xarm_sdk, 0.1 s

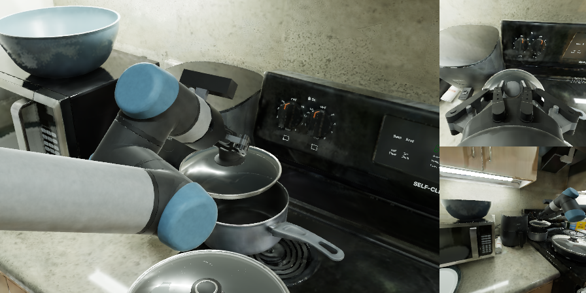R 725 -72 276, 77 -2 -64, -2 -100 1, 38. Camera 48 -459 700, 75 45 -48, 52 -86 0
arm.set_servo_cartesian([724.7, -72.1, 276.0, 179.0, -50.1, -0.5])
arm.set_gripper_position(380)

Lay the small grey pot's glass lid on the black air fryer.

arm.set_servo_cartesian([709.7, -59.6, 332.6, 179.5, -49.5, -0.9])
arm.set_gripper_position(2)
